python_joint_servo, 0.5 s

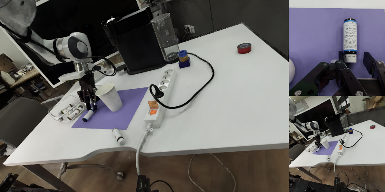R joints -7 51 17 -94 -4 115 19, 527 112 24, -50 10 -86, 17 99 2, 40. Camera 48 -428 376, 75 39 -53, 20 -90 -38
arm.servo_j([-0.123, 0.897, 0.305, -1.635, -0.063, 2.009, 0.329])
arm.gripper.move(0.040)

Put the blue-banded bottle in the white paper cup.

arm.servo_j([-0.114, 0.896, 0.292, -1.649, -0.078, 2.043, 0.340])
